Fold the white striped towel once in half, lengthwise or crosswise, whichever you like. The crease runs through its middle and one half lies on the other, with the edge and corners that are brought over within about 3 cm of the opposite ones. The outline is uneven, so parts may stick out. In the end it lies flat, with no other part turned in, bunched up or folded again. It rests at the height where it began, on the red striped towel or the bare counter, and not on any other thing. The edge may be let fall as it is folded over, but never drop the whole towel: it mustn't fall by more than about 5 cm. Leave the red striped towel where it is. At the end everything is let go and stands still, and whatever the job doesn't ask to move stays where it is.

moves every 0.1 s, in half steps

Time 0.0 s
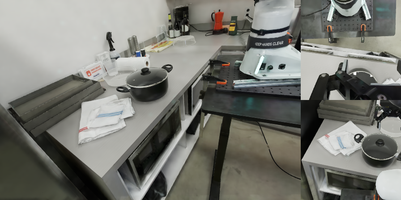C534 R543491409520598493453503412084e644427380

R473514499499492502500
R448530498501484504500
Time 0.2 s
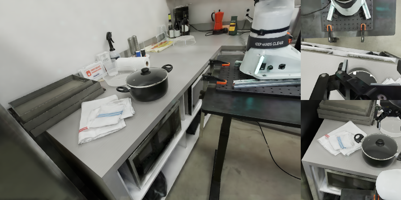C534 R541492409519598494454503411084e643426380

R443532499499482504500
R432540494499480502493
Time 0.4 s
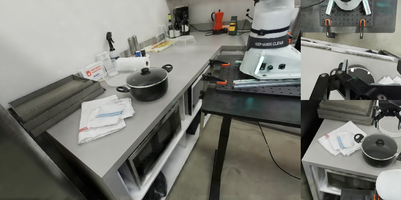C534 R538494409518598494457503410084e642425381

R423544495499480504493
R415546495499478504494
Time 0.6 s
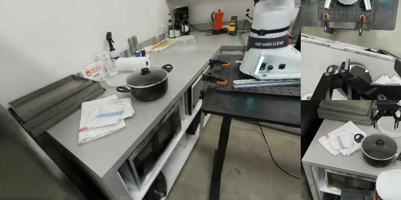C534 R532498409517598495462502408077e637423383

R434534495499484502500
R430534494497482501500
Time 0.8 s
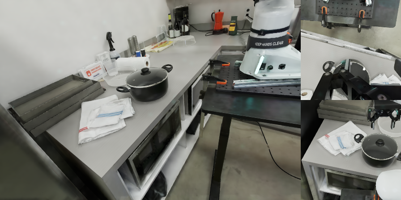C534 R528501409516599496464502407076e634421384

R423532495499482504500
R412536496499478504500
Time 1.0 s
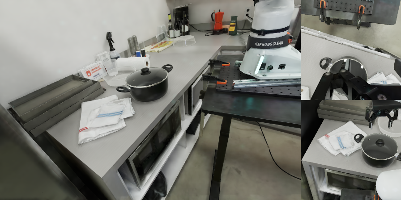C534 R522504409515599496469501405076e629419386

R429526496499482502500
R425530496499482502493
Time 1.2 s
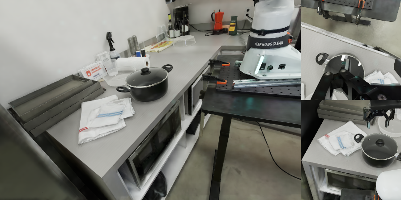C534 R517507408514599496473500404075e624417388

R420534497499482502493
R411540498501478503495
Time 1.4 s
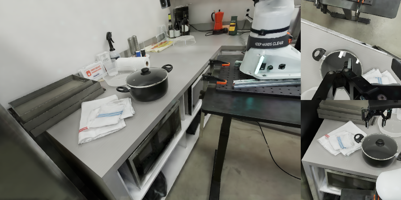C534 R514509408513599496475500403069e621416389

R428530499501482503500
R425534501502482501500
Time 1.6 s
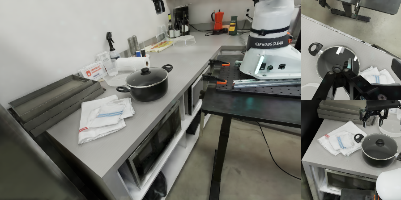C534 R507513407512599497480499402069e615415391

R420538503501480503500
R412542502501478503500
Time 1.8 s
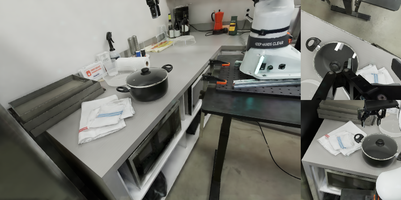C534 R504515407511599497483499402069e611415393

R429534502501482503500
R427540501502482501492
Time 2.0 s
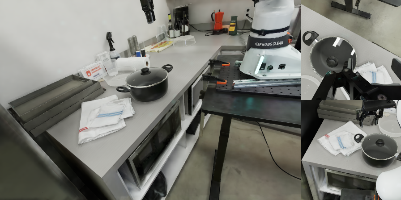C534 R498520407510599497488499401068e604414395

R423542502501480503492
R413548500503478503494
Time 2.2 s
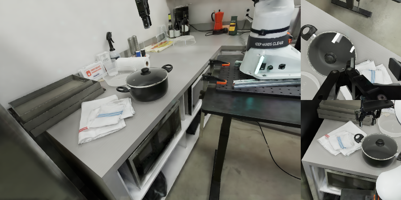C534 R493523407509600498492499400061e599414396

R430538500501482503500
R428544499501482503500
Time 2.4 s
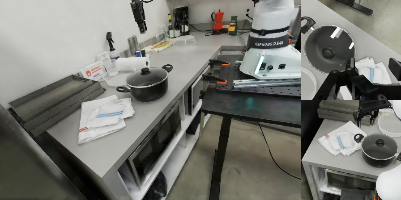C534 R488527407509600498495498400061e594415398

R423548500501480503500
R416554502501478503500
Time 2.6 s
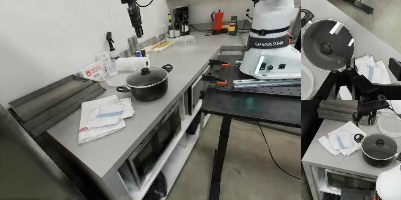C534 R485529407508600498498498400061e591415399

R430542500501482503500
R428548499501482503493
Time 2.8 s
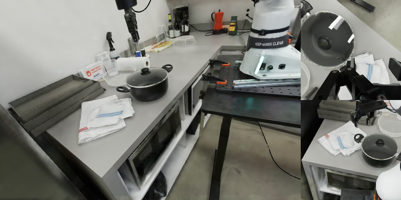C534 R480534407507600499503498400060e584417401

R425552501501480504493
R417558500502478505495
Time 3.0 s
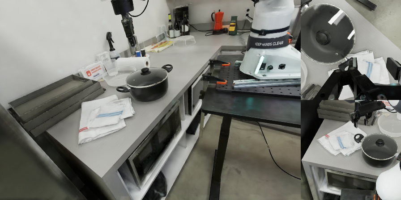C534 R476537407506600499506498400054e580418402

R432546499501482503500
R430550498501482503500
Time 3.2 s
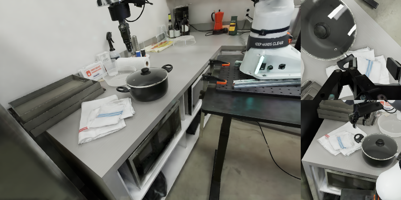C534 R471542407505600499511498401054e574420404

R426554499501480503500
R419562500501478504500
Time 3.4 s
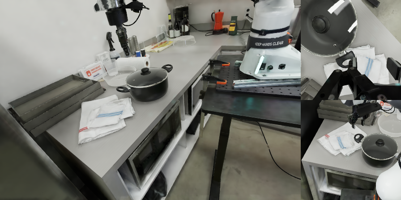C534 R468544406504600499514499401054e571422405

R434550500501482504500
R432556499501482504492
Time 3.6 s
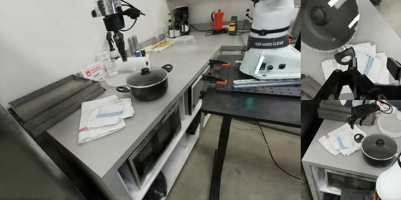C534 R463550406503600499519498402053e565425407

R428558499502480505492
R422564499502478505494
